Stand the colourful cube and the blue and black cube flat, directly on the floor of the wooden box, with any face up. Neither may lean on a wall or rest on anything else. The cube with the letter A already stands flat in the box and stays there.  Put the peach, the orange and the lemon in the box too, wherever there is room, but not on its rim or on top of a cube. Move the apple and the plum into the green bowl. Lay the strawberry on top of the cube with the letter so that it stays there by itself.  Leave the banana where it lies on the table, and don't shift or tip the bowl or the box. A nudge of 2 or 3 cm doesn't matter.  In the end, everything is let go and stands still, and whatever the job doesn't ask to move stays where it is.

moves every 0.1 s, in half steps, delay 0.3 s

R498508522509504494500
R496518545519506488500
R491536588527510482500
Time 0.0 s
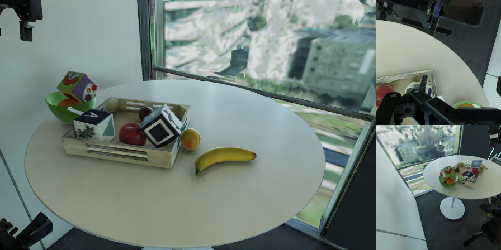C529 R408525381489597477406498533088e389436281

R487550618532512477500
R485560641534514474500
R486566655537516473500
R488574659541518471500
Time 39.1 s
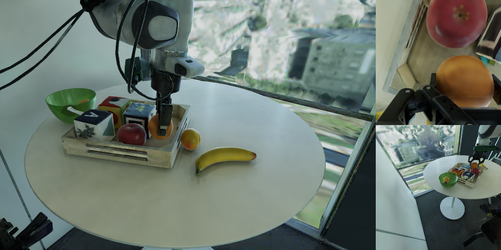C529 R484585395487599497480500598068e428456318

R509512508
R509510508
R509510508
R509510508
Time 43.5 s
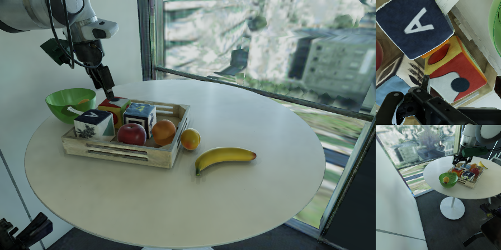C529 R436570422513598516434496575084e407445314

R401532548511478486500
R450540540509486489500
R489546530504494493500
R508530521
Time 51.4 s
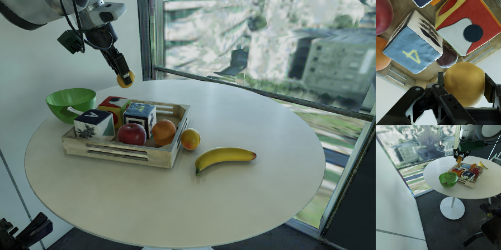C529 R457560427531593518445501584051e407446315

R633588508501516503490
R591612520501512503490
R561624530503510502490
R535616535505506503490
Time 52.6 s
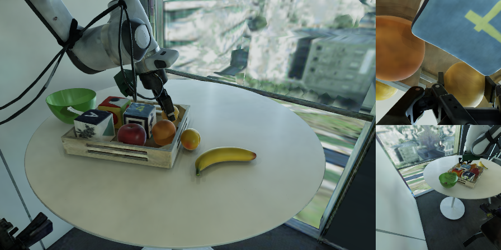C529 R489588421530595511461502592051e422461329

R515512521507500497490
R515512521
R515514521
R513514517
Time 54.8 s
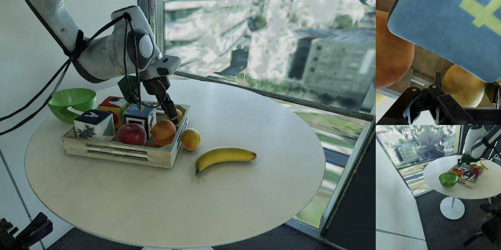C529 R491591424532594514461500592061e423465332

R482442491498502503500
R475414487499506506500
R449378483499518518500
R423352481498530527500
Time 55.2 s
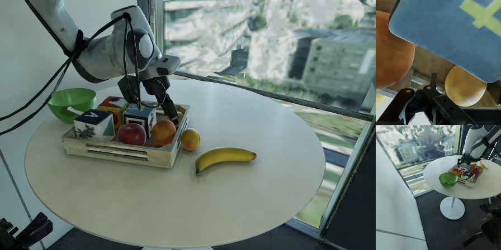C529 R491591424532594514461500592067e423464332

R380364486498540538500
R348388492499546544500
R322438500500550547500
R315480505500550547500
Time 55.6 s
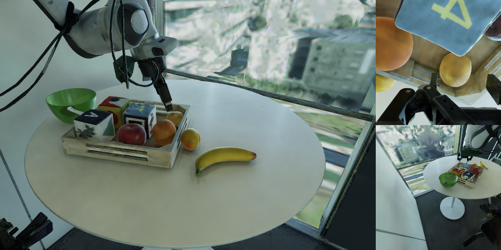C529 R485576424526596511471497596067e419458326

R311508507498550546500
R313520508496548545500
R314518509497546543500
R315514512499546541500
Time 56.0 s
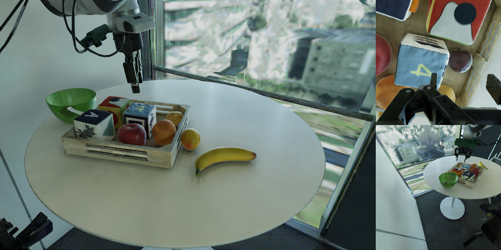C529 R460566426507599509496492600067e413451321

R318516512499542537500
R321518514499538532500
R345530516500534528500
R369544519502534527500
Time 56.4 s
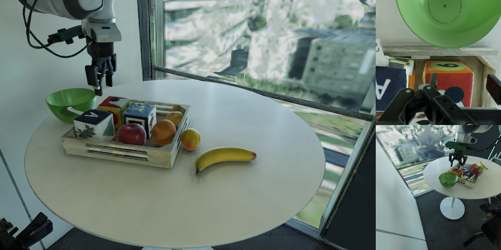C529 R432571429488599509520494598067e409451322

R415552517502526520500
R453556516502518515500
R482540515502512508500
R493520515503508507500
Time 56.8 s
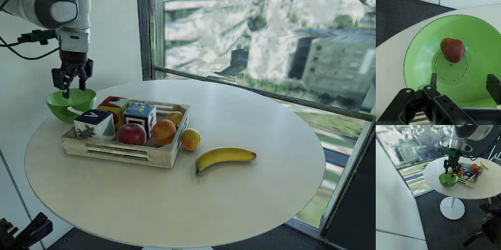C529 R408576431476597510536499593067e406451324

R496504514504506505500
R494494513504506505500
R494492513502504504500
R494492513502504504500
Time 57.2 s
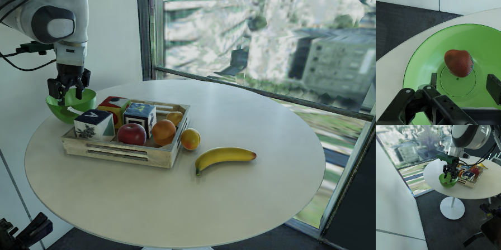C529 R405583431473596511541501591067e406454327

R496492511
R497494510
R499496506
hold
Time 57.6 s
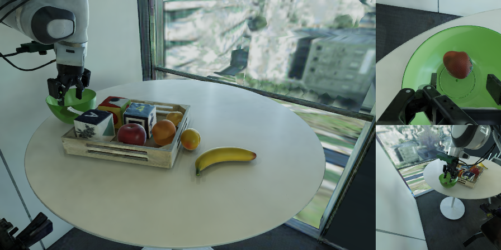C529 R404582432473595512542501591067e406454327

hold
hold
hold
hold
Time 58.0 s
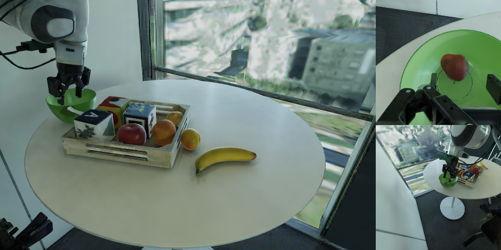C529 R404581433472595513542500591067e406454327

hold
R492524502498498499494
R482546506498496499494
R480556506
R482560510
R485554510
R488546509
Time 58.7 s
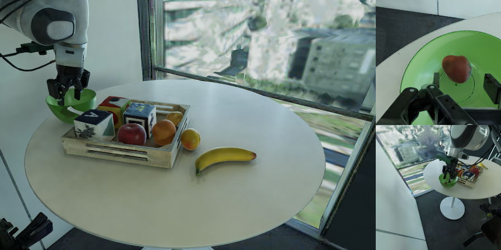C529 R402584433471595512542501591061e406455328

R493530508
R496516507
R500504507
R500500504
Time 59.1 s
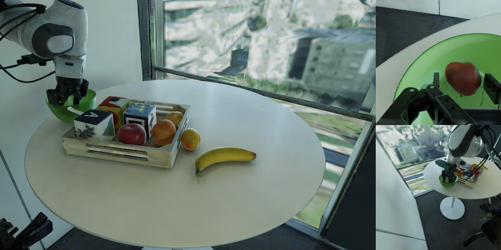C529 R400592433471595511542502591061e407458332

hold
hold
R505502499
R507502497
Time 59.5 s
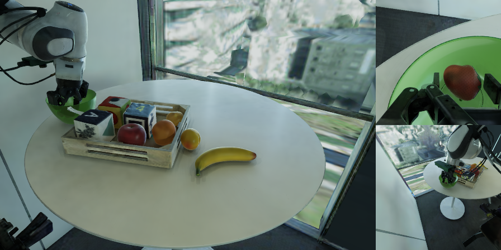C529 R399593434471595512542501591061e407459333

R507502497
R504502498
hold
hold
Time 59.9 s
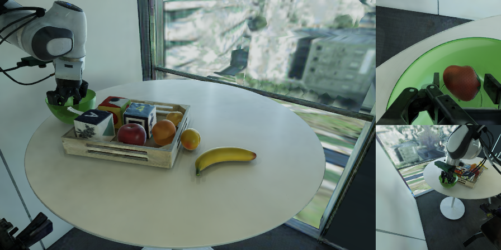C529 R399593434472595512542501591061e406459334

hold
R501500498500498500460
R501500498500500500460
R501500498500500500460
R501500498500500500460
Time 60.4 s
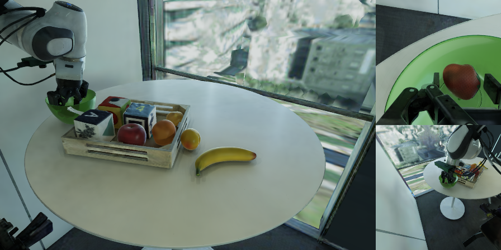C529 R400593434472595512541501591060e406459334

R501500498500500500460
R501500498500500500460
R503474495500500500460
R505448491
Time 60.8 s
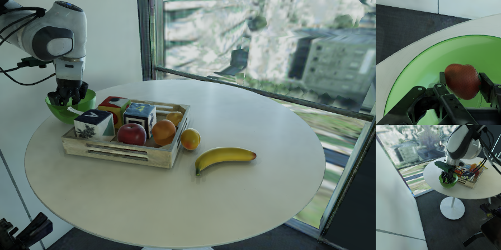C529 R400593434472595512541501591047e406459334

R515402483
R523360474
R547342442
R568340415
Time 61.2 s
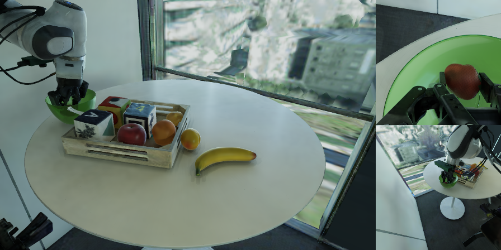C529 R400591435473595513541500591047e406458332

R593376381
R608412360
R613452348493500503490
R608476348495500504490
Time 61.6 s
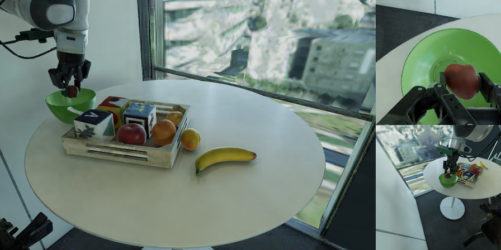C529 R408572432473595514541498591047e405450322

R590500363497500505490
R572514380499500506490
R538526418500500507490
R513534452500500507490
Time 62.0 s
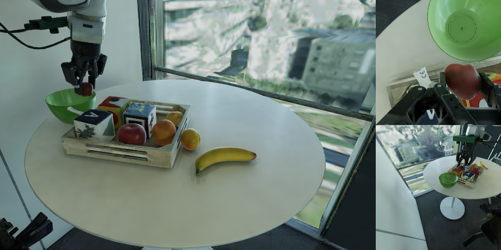C529 R429565413475596512541499591047e406443309

R493532477501500505490
R487530490
R488522497
R489512503
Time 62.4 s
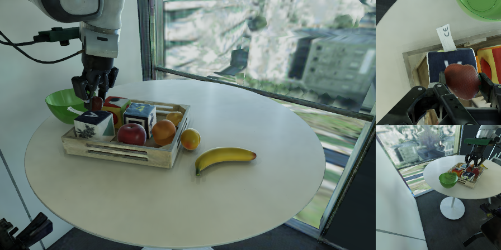C529 R438569400474596510540502591047e407442305

R490504505
R490498505
R490498505
R490498505
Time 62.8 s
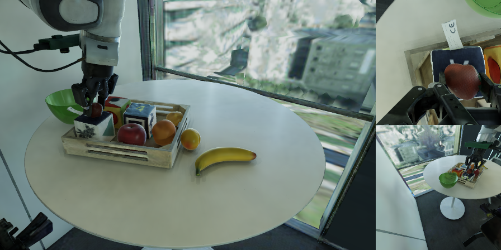C529 R438573399474596509540502592047e408442306

R491498504
R493498500
R496498500
hold
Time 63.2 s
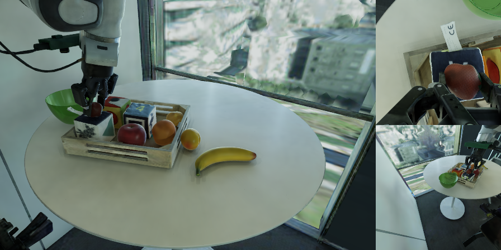C529 R437573400473596511540501591047e408442306

hold
hold
hold
hold
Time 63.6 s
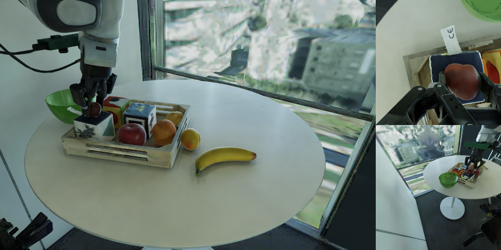C529 R436573400472595511541501591047e408442306

hold
hold
hold
hold
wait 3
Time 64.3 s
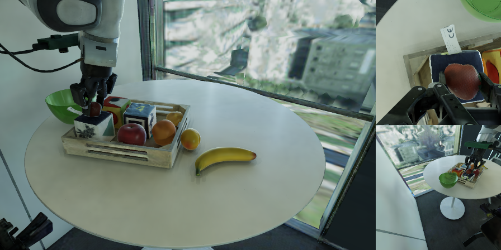C529 R436573400472595511541501591047e408442306

hold
R500500500500500500529
R500500500500500500529
R500500500500500500529
R500500500500500500521
R503488495500500500512
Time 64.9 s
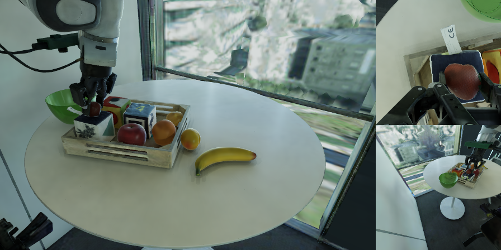C529 R436573400472595511541501591050e407442306

R507476492
R513464494500486500500
R516456496499472497500
R532456512499450495500
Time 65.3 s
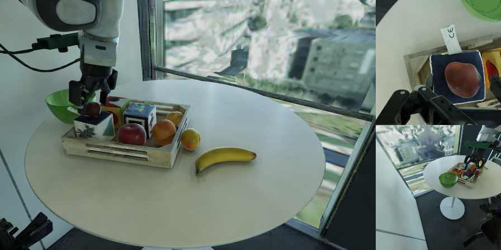C529 R436572400473595512541501591076e407442306

R549460532500432493500
R566476556498418492500
R580494576496410491500
R591520597496408491500
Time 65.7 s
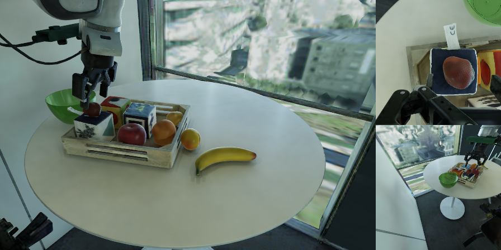C529 R439566400473596510526497596076e407442304

R597538610495406492500
R599550618494406491500
R603556623494406491500
R597562614495406490500
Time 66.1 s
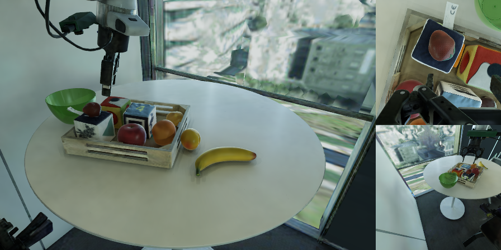C529 R448561409477597502482494598076e412446311

R589566605496408491500
R573570581496416491500
R556570562496424491500
R537568536495446492500
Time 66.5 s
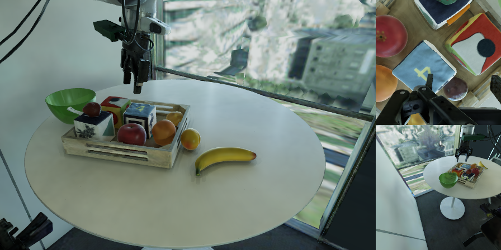C529 R460567424484599494438495578076e421458326

R522564518494466494500
R515544509494482494500
R515528509496490495500
R514516511498494496500
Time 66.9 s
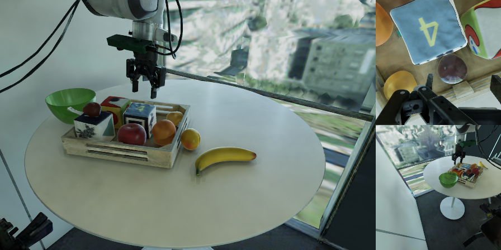C529 R466576432491599490415497552076e426469334

R514514511499496495500
R513514510498496496500
R513516510496496495500
R511514509
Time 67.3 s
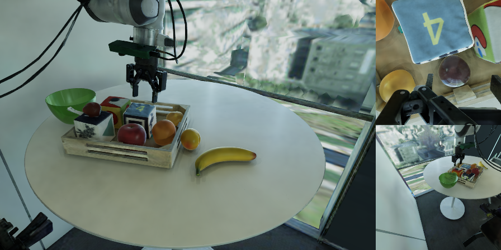C529 R467578432491599489412497548076e426471336

R508512507
R502508504
hold
R497496498
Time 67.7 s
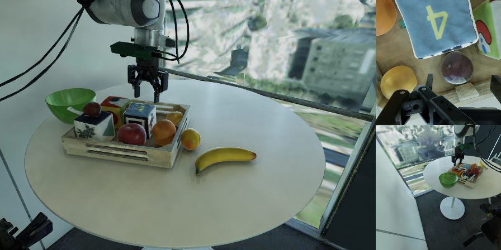C529 R468580433493599488411499546076e427472337

R496494495
R499494495
R500496493
R501498494
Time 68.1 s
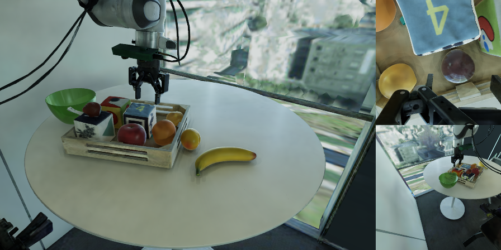C529 R469581433493599487411500546075e427474338

R501498494
R501498494
R500498496
R499498495
R498498496
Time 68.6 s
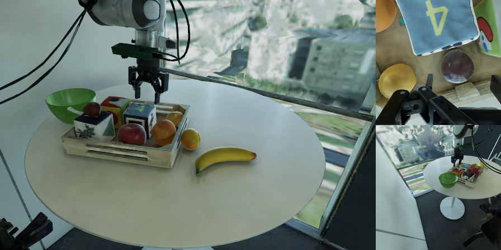C529 R468581433493599487411500546075e427474338

R498498496
R497516498504502498500
R496536500507502497500
R496550500507502497500
R496560500507502497500
R499554502505500499500
